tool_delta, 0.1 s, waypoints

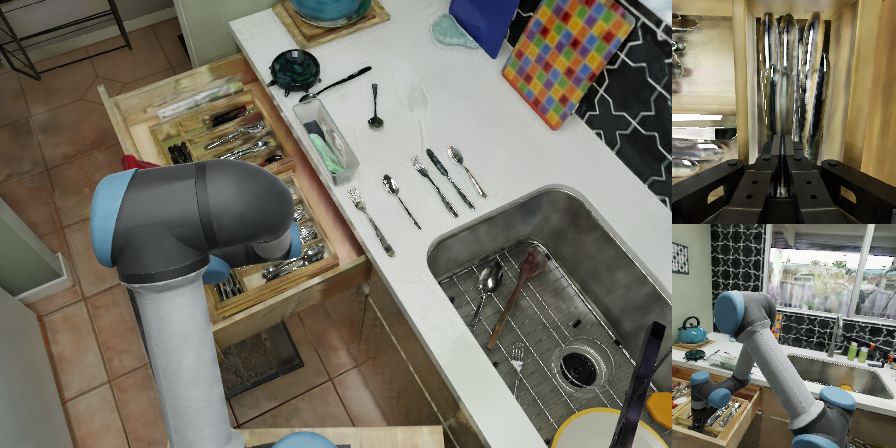R -277 1212 600, -3 100 -1, -89 -3 -45, 1. Camera 1058, 0 86 51, 100 0 0

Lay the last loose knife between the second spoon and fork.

R503506501496501500499
